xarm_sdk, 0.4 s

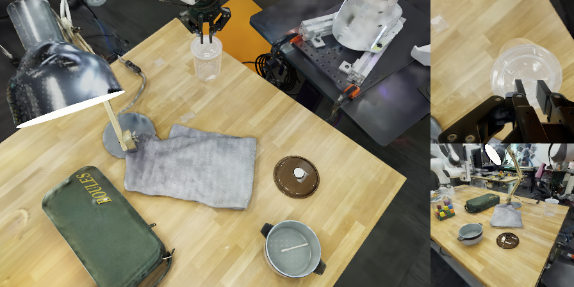R 411 -209 151, 0 0 -100, -88 47 0, 20. Camera 768 338 786, -26 -37 -89, -82 58 0
arm.set_servo_cartesian([411.4, -209.0, 151.0, -180.0, 0.2, -117.9])
arm.set_gripper_position(192)

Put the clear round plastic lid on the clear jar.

arm.set_servo_cartesian([409.6, -209.1, 137.9, -179.9, 0.2, -117.8])
arm.set_gripper_position(5)
